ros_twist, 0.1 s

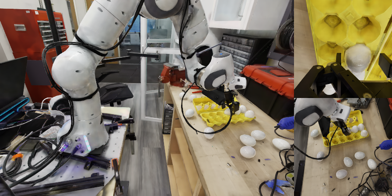R 699 192 50, 41 11 -91, -27 96 0, 64. Camera 226 -481 478, 2 88 -47, 100 -1 2

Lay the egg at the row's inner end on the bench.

twist: {linear: {x: 0.014, y: 0.001, z: 0.001}, angular: {x: 0.01, y: -0.05, z: 0.00}}
gripper: {position: 0.060}
